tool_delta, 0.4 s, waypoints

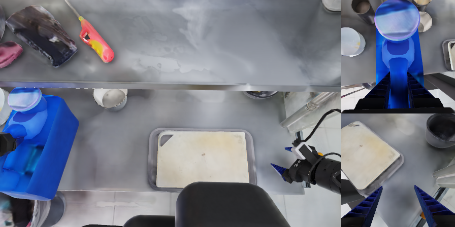R 392 845 155, -45 76 47, 72 0 69, 82. L -444 656 174, 7 90 43, 99 -1 -14, 36. Camera 957, 0 94 35, 100 0 0

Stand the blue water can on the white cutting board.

R500500500500500500499 L512500493501505501464
